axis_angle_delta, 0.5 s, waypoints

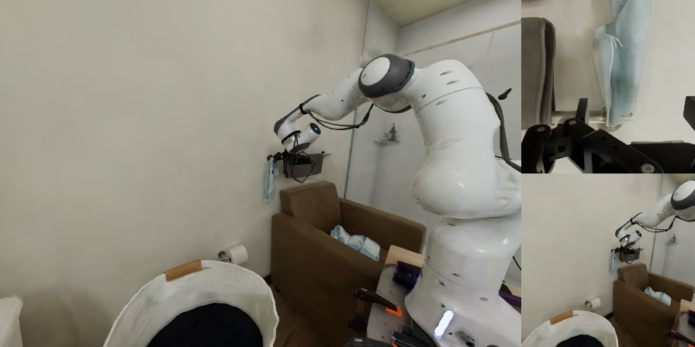R 731 -340 282, 76 -30 -58, 36 93 -1, 88. Camera 111 537 446, 65 -73 -22, -74 -67 1

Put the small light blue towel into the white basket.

position: 9.4 -3.4 -6.1; rotation: 0.90 -0.43 0.08 0.6
